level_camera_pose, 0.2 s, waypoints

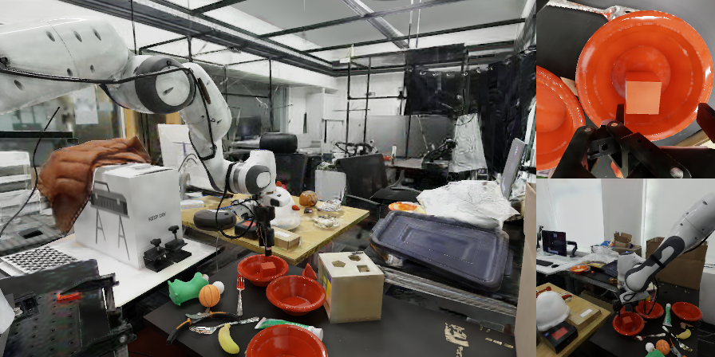R -15 441 935, 0 100 0, -27 0 96, 76. Camera 545, 0 20 98, 100 1 0
R496610484500600500473500596076

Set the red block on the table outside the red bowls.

R498616483500600500473500596076
